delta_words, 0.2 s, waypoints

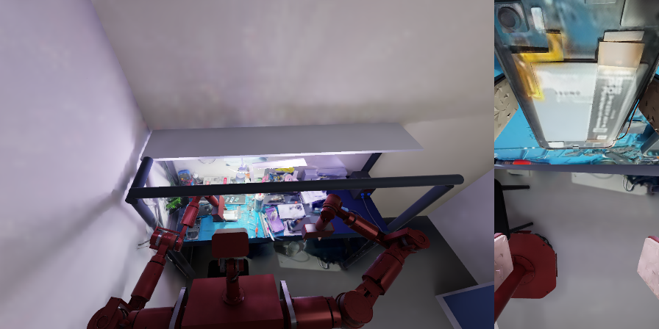R 354 1039 418, 1 100 1, 100 -1 8, 74. L -140 1151 619, 31 95 3, -2 -2 100, 72. Camera 1186, 0 73 68, 100 0 0

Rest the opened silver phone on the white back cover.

R right 0 L down 10 away 1 tipaway 0 close 37
